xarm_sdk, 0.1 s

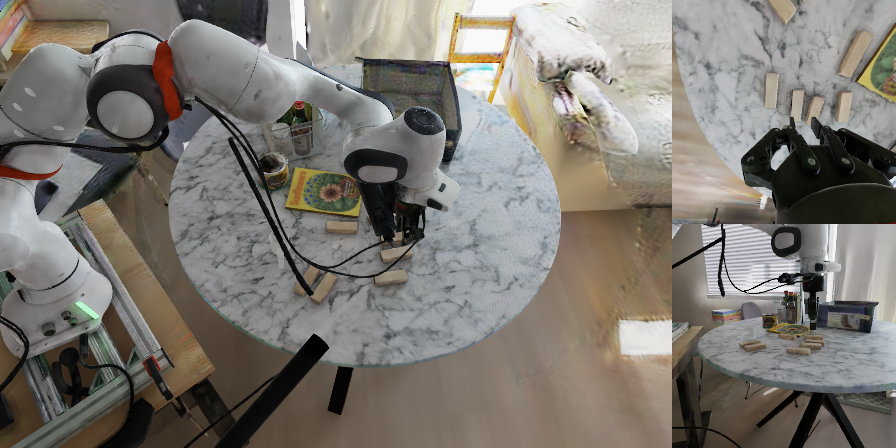R 635 -348 84, 2 1 -100, 40 91 2, 35. Camera 131 -729 942, 38 47 -80, 78 -63 0
arm.set_servo_cartesian([634.6, -347.9, 83.9, 178.9, 1.0, 156.1])
arm.set_gripper_position(338)

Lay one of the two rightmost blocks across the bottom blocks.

arm.set_servo_cartesian([637.5, -348.3, 77.1, 179.7, -0.4, 155.1])
arm.set_gripper_position(339)
